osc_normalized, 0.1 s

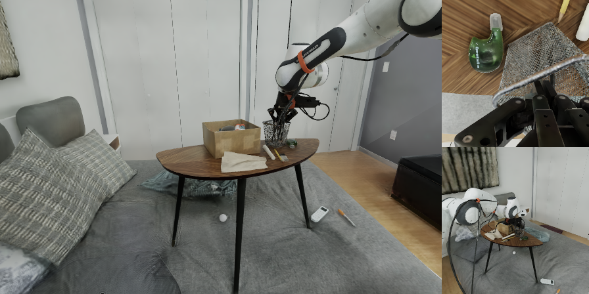R 779 -141 91, 34 -9 -94, 39 92 6, 6. Camera 35 606 330, 82 -49 -30, -52 -85 -3

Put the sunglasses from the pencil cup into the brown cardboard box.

[0.002, -0.002, 0.070, 0.000, 0.000, 0.000, 1.00]
